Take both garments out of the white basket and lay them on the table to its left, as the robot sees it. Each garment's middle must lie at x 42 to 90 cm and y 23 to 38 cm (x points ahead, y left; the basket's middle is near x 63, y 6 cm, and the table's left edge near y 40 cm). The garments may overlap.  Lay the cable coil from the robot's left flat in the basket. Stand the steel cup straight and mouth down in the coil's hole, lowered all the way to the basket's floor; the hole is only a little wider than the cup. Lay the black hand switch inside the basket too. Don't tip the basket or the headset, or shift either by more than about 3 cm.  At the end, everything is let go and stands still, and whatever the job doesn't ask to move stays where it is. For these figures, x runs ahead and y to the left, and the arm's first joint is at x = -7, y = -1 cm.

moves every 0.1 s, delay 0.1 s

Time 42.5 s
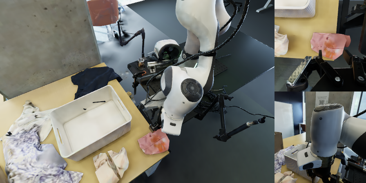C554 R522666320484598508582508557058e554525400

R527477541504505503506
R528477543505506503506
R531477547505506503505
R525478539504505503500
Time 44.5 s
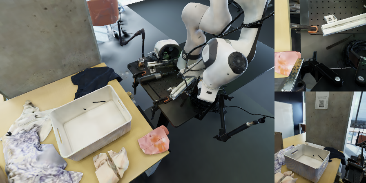C554 R566658362488594530587495550082e589510424

R527488529499502505500
R529489529498502505500
R534490531499502505500
R526491526499502505500
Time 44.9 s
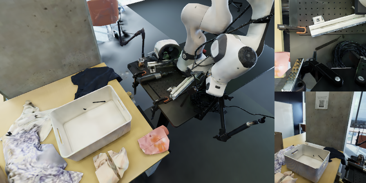C554 R576657369487594531586495550082e596510431

R527493524498502506500
R530495523498503505500
R536498524498503505500
R528497520498503505500
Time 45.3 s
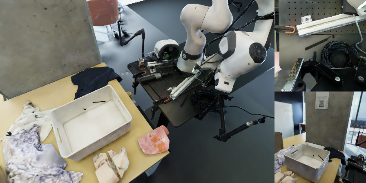C554 R587658374487594531586496551082e600511437

R528500517498503505500
R530503515498503504500
R534506514499503503500
R529506512499503503500
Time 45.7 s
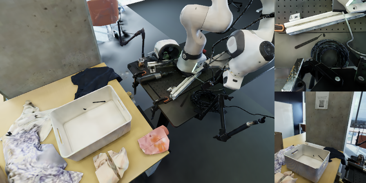C554 R597659378485594530586497551082e602511440

R527509509499503503500
R524509504498504502500
R524509501498504501500
R522508500498504501500
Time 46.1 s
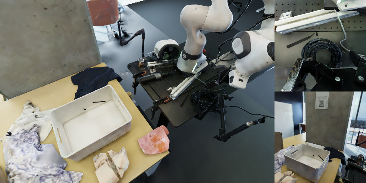C554 R605661381483594531586499551082e602511439

R520507500498504501500
R517505500498503501500
R513504500498503501500
R511503499498503502500
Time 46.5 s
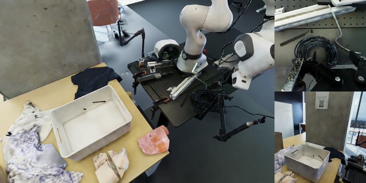C554 R610664381484594531586498551082e601511435

R510503499498503502500
R510503499498503502500
R507502498498502502500
R503501498498502503500
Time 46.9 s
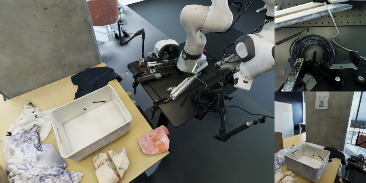C554 R613665382485594531587497550082e600511432

R500500497498502503500
R498499497497502503500
R497498496497502503500
R497498496497502503500
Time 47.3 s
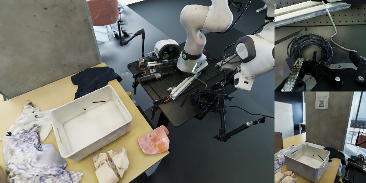C554 R615666382486594532587496549082e600511431

R496498497498501503500
R496498497498500503500
R496498498
R496498498
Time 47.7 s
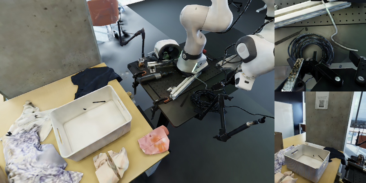C554 R615666382484594531587499548082e600511431

R497498499
R497499500
R498500501
R498500502
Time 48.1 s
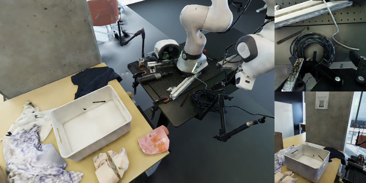C554 R614665381483594529587500548082e601511432

R499501503
R499501503
R499501503
hold
hold
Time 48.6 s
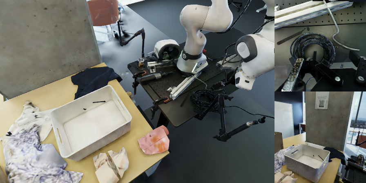C554 R614665381483594529587501548082e601511432

hold
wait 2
R504513495
R507527490
R510528490
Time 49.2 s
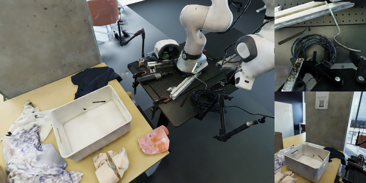C554 R612666381480594528586503550082e600511430

R518534492502503495500
R522535494503505493500
R520529495503505494500
R518528498503505494500
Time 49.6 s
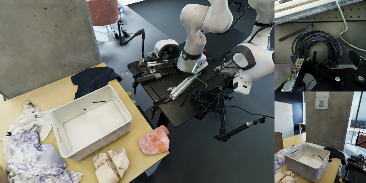C554 R612673378478594527585505552082e592513415

R515526500502504495500
R513524500501504496500
R512518501501503497500
R512516501501503497500
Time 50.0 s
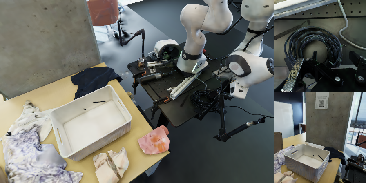C554 R613680378481594529586502550082e585517403

R511514499500502498500
R509514499
R508515499
R508516500500503498500
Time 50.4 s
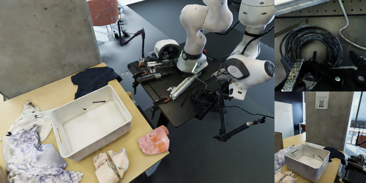C554 R613682379481594530586501551082e584519398

R508515500500503498500
R508512500500503498500
R508509500
R508507499
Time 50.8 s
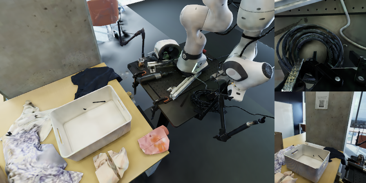C554 R614685379482594530587501550082e583521395

R508506499
R507506499
R506505500
R504504500
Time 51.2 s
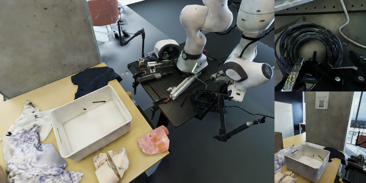C554 R615686379483594530587500549082e583521394

R502502500
hold
hold
hold
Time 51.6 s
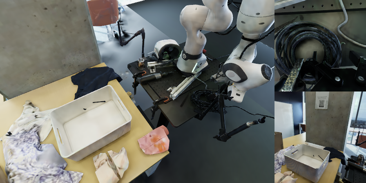C554 R616687379484594530588500548082e583522392

hold
R499499500500500500460
R499499500500500500460
R499499500500500500460
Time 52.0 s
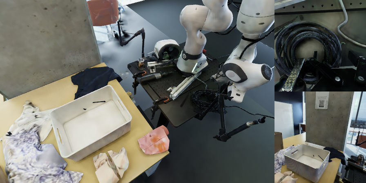C554 R616687379484594530588500548074e583522392

R499499500500500500460
R499499500500500500460
R499499500500500500460
R498499500500500501460
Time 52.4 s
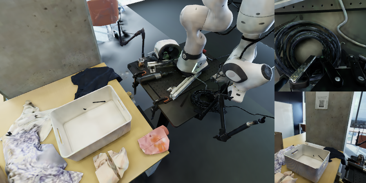C554 R616687379484594530588499548043e583522392

R498499500500500501460
R498499500500500501460
hold
hold
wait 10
